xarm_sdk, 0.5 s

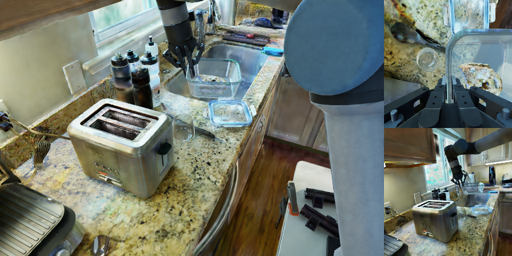R 601 -269 271, -22 -8 -97, -90 -38 23, 6. Camera 279 372 628, 34 -70 -63, -90 -44 0
arm.set_servo_cartesian([601.2, -269.4, 270.7, 166.6, 0.5, -67.4])
arm.set_gripper_position(63)

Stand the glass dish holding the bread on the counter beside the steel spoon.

arm.set_servo_cartesian([601.5, -259.4, 281.4, 167.2, 0.2, -66.9])
arm.set_gripper_position(0)
